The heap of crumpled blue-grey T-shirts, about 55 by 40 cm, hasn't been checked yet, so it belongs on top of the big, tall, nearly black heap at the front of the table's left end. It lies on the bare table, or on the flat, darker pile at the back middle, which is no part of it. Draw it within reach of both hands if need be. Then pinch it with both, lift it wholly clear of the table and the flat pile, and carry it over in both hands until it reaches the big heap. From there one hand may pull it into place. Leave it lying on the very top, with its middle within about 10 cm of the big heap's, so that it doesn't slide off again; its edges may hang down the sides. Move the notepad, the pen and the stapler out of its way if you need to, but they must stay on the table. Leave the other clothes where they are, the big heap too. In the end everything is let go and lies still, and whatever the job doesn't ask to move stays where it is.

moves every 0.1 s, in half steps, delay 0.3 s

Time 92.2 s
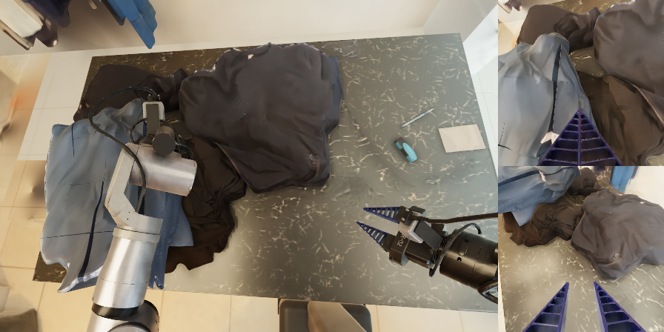C571 R544651264427552545552501585035e637571202 L421648318464574556593534514000e443596215

L507566527496506504500
L506542519
L500542516498502502500
L502556520500504502500
L504572521498504502500
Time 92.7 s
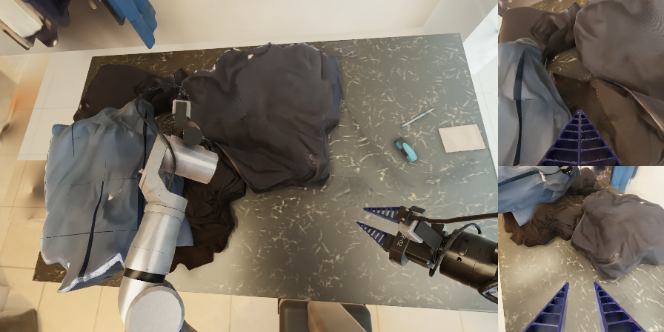C571 R544651264427552545552501585035e637571202 L427663326466576556592538504000e448601224

L498544514
L497542512
L496548514500502500500
L499554510
L497534508
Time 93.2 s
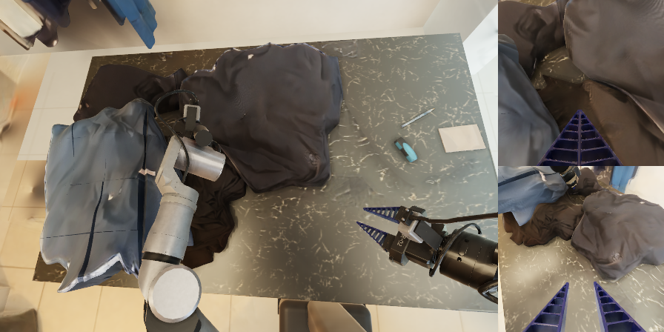C571 R544651264427552545552501585035e637571202 L428676330467576556592539501000e452608229

L497526506
L498526504
L498524502
L498518502
L498514504
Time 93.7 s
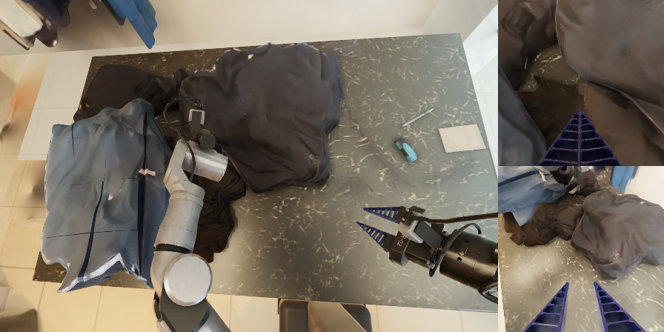C571 R544651264427552545552501585035e637571202 L428686332467576556592539500000e454613232

L498512504
L498512502
L498512502
L498512502
L498506502
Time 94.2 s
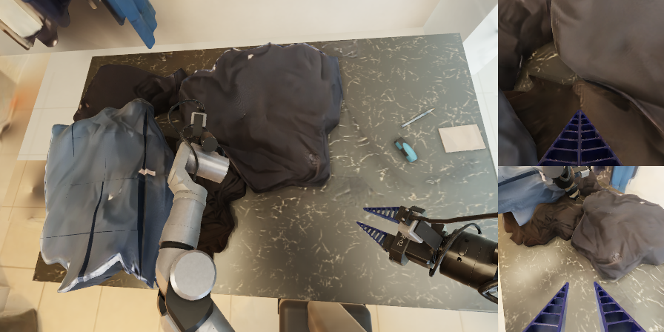C571 R544651264427552545552501585035e637571202 L428690333467576556592539500000e455616233

hold
hold
hold
hold
L500506500
